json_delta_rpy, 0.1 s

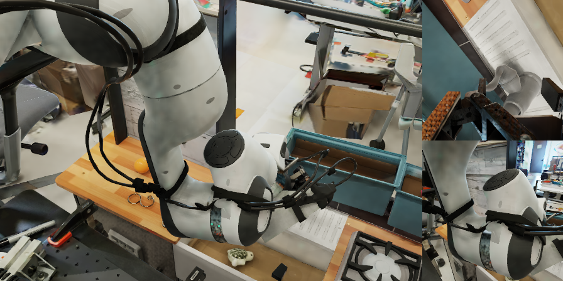R 660 -141 204, 58 -15 -80, -66 48 -57, 68. Camera 80 -349 882, 61 45 -65, 60 -80 0

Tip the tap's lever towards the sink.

{"arm": {"position": {"x": -2.4, "y": -0.3, "z": -1.2}, "grip": 0.76}}
